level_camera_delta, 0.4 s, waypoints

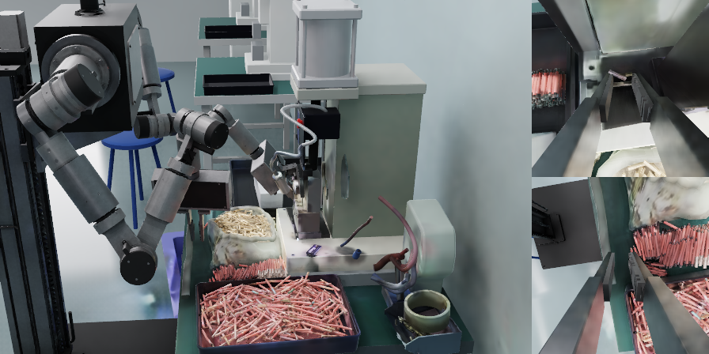R -153 714 1304, 1 97 26, 100 1 -7, 15. L 92 736 1505, 64 77 -3, -4 -1 -100, 20. Camera 841, 0 40 92, 100 0 0

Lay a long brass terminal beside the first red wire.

R500500500500500500499 L474469499500500499495
